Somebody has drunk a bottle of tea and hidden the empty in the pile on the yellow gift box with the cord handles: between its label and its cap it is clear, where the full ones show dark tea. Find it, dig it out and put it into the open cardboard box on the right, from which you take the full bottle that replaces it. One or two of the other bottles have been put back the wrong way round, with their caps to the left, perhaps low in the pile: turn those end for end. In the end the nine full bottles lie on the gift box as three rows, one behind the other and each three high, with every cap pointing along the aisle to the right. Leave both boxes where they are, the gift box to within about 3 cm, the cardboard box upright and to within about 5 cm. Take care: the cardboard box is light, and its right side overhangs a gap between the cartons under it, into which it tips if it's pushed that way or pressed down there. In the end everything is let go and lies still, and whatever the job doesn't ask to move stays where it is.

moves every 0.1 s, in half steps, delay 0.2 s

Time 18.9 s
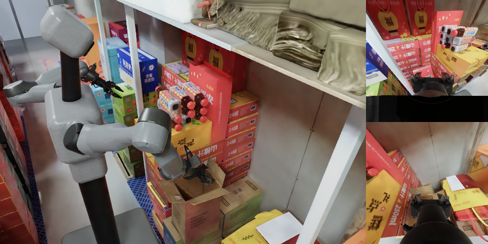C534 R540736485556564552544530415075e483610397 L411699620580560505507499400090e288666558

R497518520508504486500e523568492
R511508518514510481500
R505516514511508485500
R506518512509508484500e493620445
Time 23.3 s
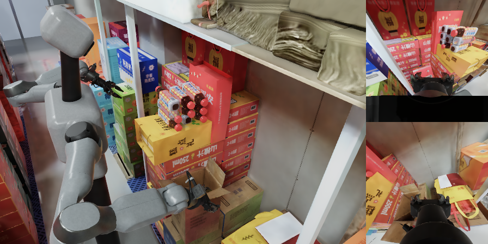C534 R541737449555562555544535417075e432655353 L411699620580560505507499400090e288666558

R492496470
R492496470
R494498471
R496500472
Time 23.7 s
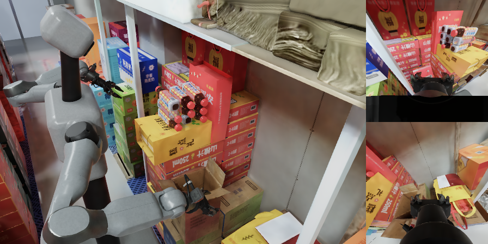C534 R539735443556562555544535417075e425658352 L411699620580560505507499400090e288666558

R496500475501502498500
R495500476
R496504485
R498502486e497486498
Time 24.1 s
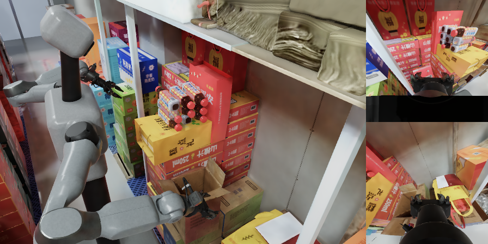C534 R538734439557561556544535417075e420658352 L411699620580560505507499400090e288666558

R495502486e497486498
R495502484
R496502485
R498502486
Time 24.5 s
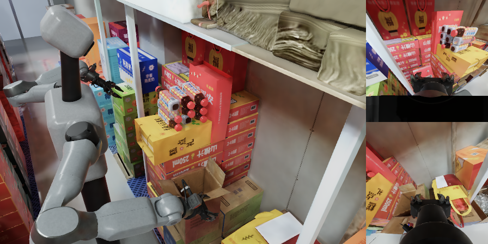C534 R538734436557560556543535417075e418657352 L411699620580560505507499400090e288666558

R497502488
R497502488
R498502486
R497502488
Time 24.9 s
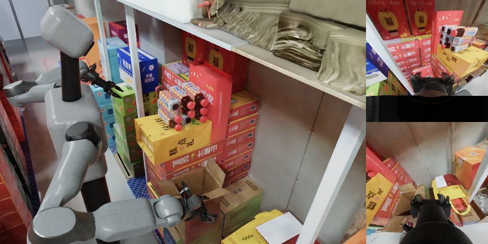C534 R537734434557560556543535417075e417656351 L411699620580560505507499400090e288666558

R497502488e496486499
R497502488e496484499
R495502486502500501500
R495500489
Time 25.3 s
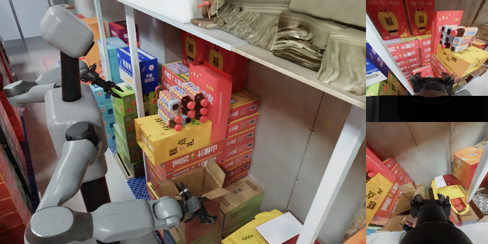C534 R537733432557560555543535417075e416656351 L411699620580560505507499400090e288666558

R498502486
R498502489
R499504492
R499504494
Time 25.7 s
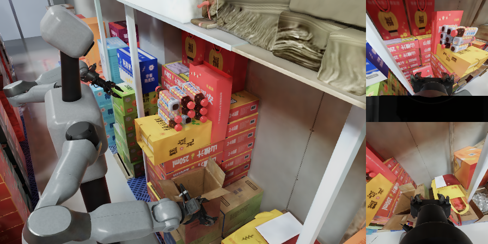C534 R536733431557560556544536417075e415655351 L411699620580560505507499400090e288666558

R500502497
hold
R498504499
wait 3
Re486528502
Re475556507
R506492499e469570512
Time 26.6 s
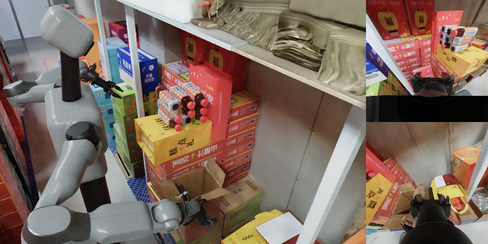C534 R536734430557561556543536417075e414656351 L411699620580560505507499400090e288666558

R504492501e471572516
R503498502e473580520
R499500504e474588526
R501500506e479570522
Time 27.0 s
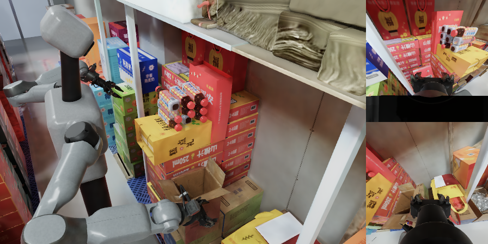C534 R536733429557560556543535417075e410664353 L411699620580560505507499400090e288666558

R501500506
R498504503
R498504503
hold
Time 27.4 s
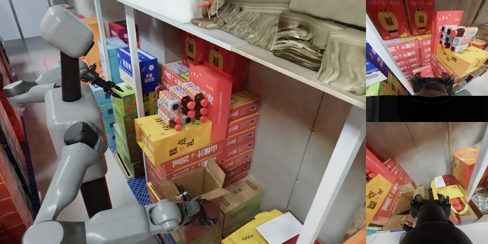C534 R536733430557560556543536417075e407673355 L411699620580560505507499400090e288666558

hold
hold
hold
hold
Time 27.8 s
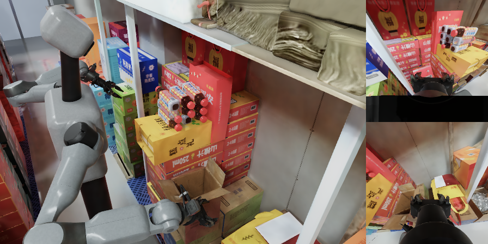C534 R536733430557560556543536417075e407675356 L411699620580560505507499400090e288666558

hold
hold
R502502511500500497500
R505504524
R505506531e525466486
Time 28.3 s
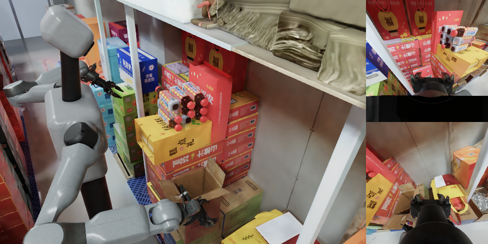C534 R536733430557560556543536417075e407676356 L411699620580560505507499400090e288666558

R506502532500500497500e533452482
R498510523
R498510523
R504508525498500499500e530472492
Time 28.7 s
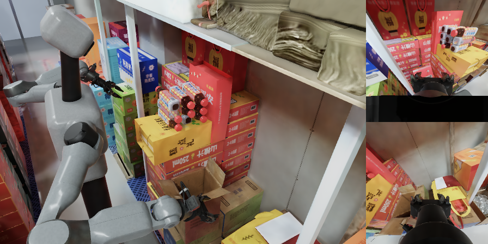C534 R538733435560558555543535417075e410672355 L411699620580560505507499400090e288666558

R506504532e536468492
R500510534496498499500
R502508534
R502506534500500497500
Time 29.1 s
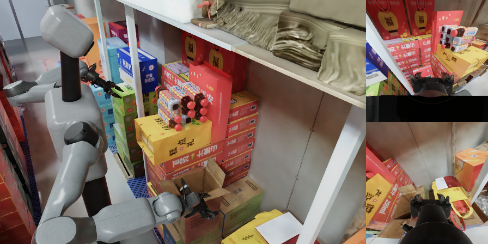C534 R539735439560558555543534416075e415667353 L411699620580560505507499400090e288666558

R506502532
R502504524e526488499
R506502526e530486500
R504506528497498498500
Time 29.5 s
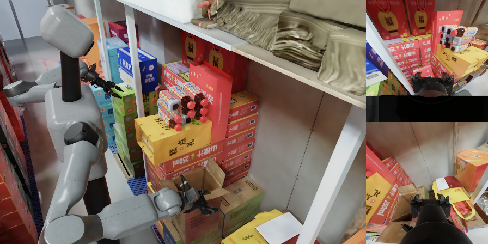C534 R540736445561558553543532416075e421666353 L411699620580560505507499400090e288666558

R504506532
R505504534
R506504532500500497500
R505502534
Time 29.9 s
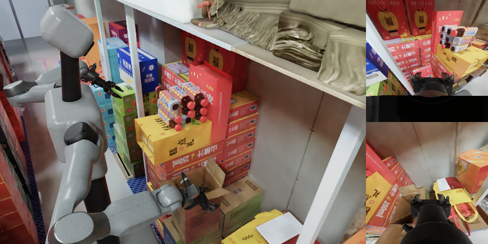C534 R541737450562558553544531415075e427664353 L411699620580560505507499400090e288666558

R502506534498500499500
R506502526
R502504528
R502504528496498499500
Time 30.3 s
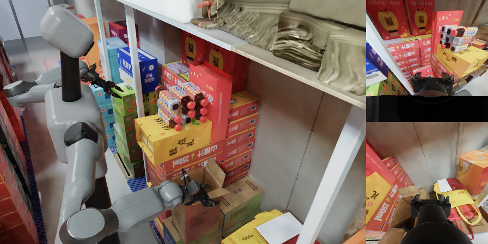C534 R542738456564557552543529415075e434662354 L411699620580560505507499400090e288666558

R501506533
R502504534
R501506533497498500500
R501508533494498501500
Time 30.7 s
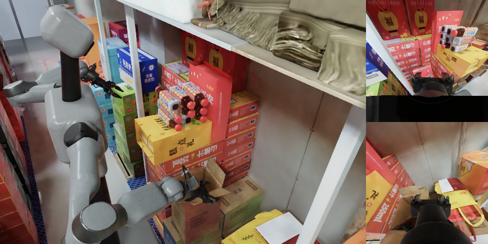C534 R543739460564558551544528414075e441659355 L411699620580560505507499400090e288666558

R500506534
R498504526
R495506524493498502500
R494510525492498504500
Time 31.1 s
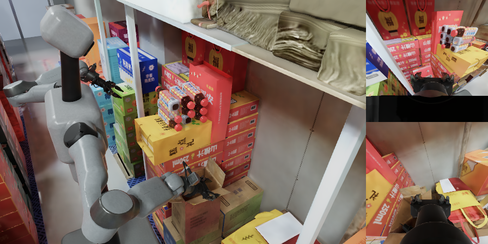C534 R543740467563559551544527414075e453651360 L411699620580560505507499400090e288666558

R490510535494494505500
R489512529492496507500
R492510529491498506500
R491508533491496506500
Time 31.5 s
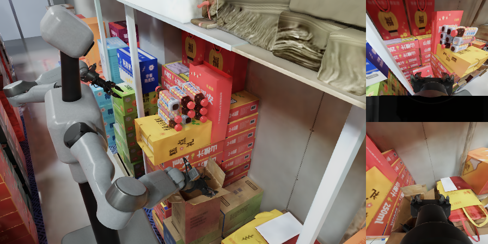C534 R542741471561562549544525414075e462645364 L411699620580560505507499400090e288666558

R490510535492496507500
R495506521495498504500
R494506518495496504500
R489510519492498507500
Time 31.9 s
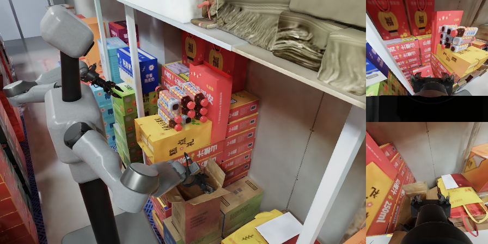C534 R540743477558567546543523413075e471638371 L411699620580560505507499400090e288666558

R490510525491498509500
R486510529490496510500
R488510526490496510500
R492506524492496507500
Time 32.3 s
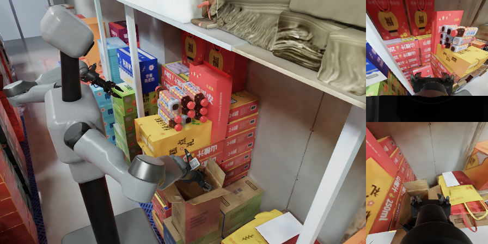C534 R538745480554572544543521412075e476635377 L411699620580560505507499400090e288666558

R494508522492496507500
R490510525491498509500
R488508526490498507500
R487510528490496507500
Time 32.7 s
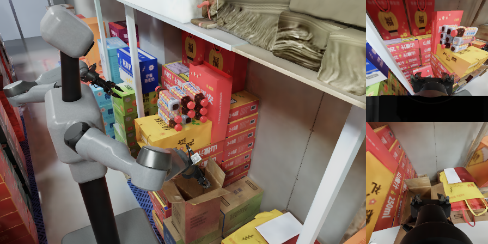C534 R535747485547578540544519412075e482631384 L411699620580560505507499400090e288666558

R487510528491496509500
R492508521492496507500
R494508522492498507500
R492508521492498507500
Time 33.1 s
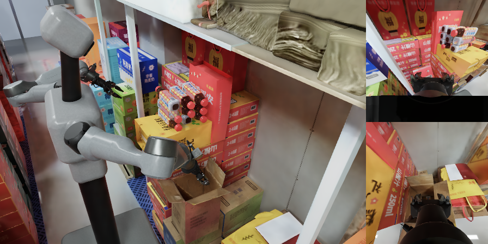C534 R532749490541584536544516412075e487629392 L411699620580560505507499400090e288666558

R490506525492496507500
R490508520494498508500
R493506520495498506500
R495506516494498505500
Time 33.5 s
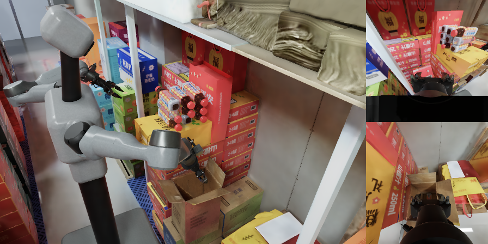C534 R530751494536588532545514412075e491627398 L411699620580560505507499400090e288666558

R495506516495498504500
R497506515495498504500
R495506511
R497504510498500503500
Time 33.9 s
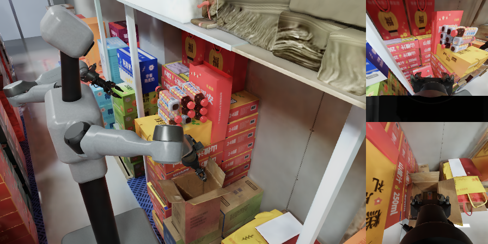C534 R529752497532590530545513412075e493626403 L411699620580560505507499400090e288666558

R496504509496500505500
R497504510
R496504512496498502500
R496506509
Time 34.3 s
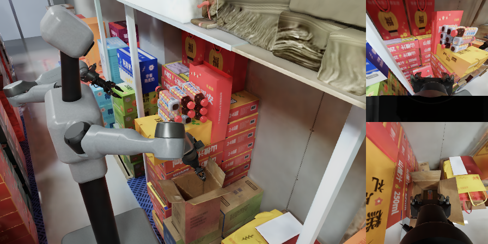C534 R528752498530591528545512412075e494626406 L411699620580560505507499400090e288666558

R497502510498500503500
R496504509
R497504510498500503500e507514508
R496506509495498504500e507516508
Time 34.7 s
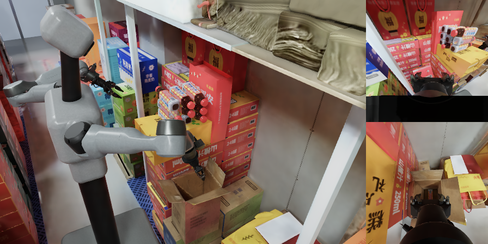C534 R527753500528592526545512412075e495626409 L411699620580560505507499400090e288666558

R495504511
R496504509498500503500
R497504508
R501502506
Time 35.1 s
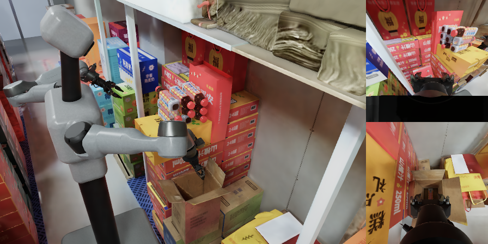C534 R526754501525594524546510412075e496627411 L411699620580560505507499400090e288666558

hold
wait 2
R503500490502502497500
R508498479505502494500
R505498469506502492500
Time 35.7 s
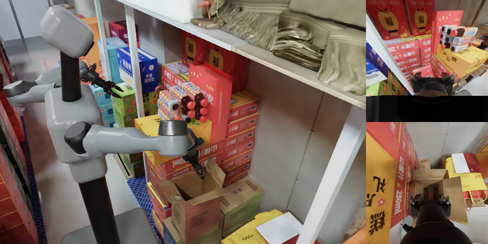C534 R526754502525594524546510412075e497627412 L411699620580560505507499400090e288666558

R506496468505502489500
R501498478504500495500
R501498478504502495500
R508494476504502491500
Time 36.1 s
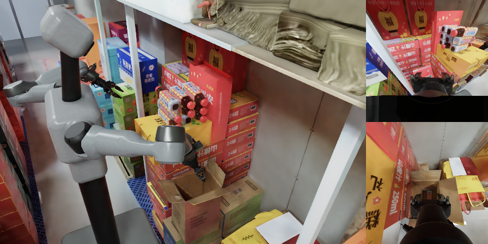C534 R528753497531591527546510412075e494629405 L411699620580560505507499400090e288666558

R504498468506502492500
R506496468507502490500
R506496468507502490500
R505498469506502492500
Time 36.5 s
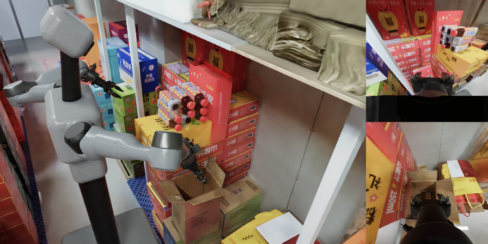C534 R529752493537588530546511412075e491630398 L411699620580560505507499400090e288666558

R504498471505502494500
R503496472506502492500
R506496472507502490500
R505498469506504492500
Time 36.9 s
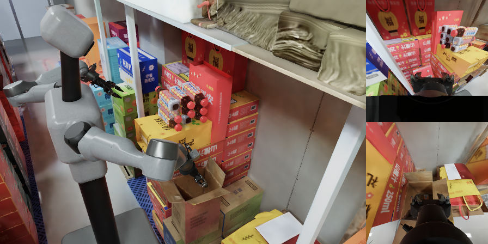C534 R531752487543584533546511412075e487632391 L411699620580560505507499400090e288666558

R505498469506504492500
R505496469507502490500e467524456
R504496468507502490500e464524454
R502500470506504492500
